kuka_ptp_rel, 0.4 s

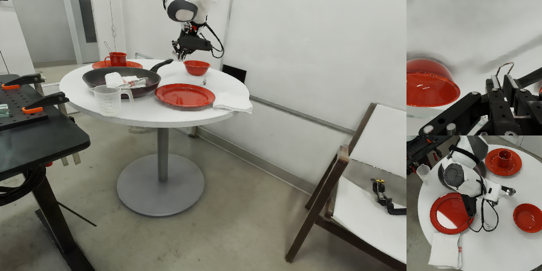R joints -29 62 31 -72 10 136 -82, 791 -2 124, 22 51 -83, -88 47 6, 12. Camera 29 -756 340, 69 50 -53, 64 -76 11

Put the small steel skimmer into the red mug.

PTP_REL {A1 5.69, A2 -7.02, A3 -3.88, A4 -6.19, A5 1.50, A6 1.21, A7 20.23}
GRIP(0.3)
